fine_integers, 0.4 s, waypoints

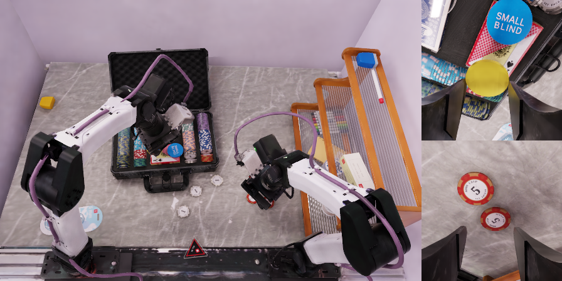R 188 -216 36, 15 15 -98, 72 -69 1, 54. L 323 124 110, 17 -24 -96, -86 -51 -2, 49. Camera -166 1 953, 52 -5 -86, -1 -100 5
18822,-21611,3560,-28036,-12024,-2991,5364,32328,12406,11037,25900,-14852,4041,4914

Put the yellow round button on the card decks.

18839,-21679,3585,-28036,-11944,-2979,5270,32526,12204,9837,25663,-14799,4219,3545
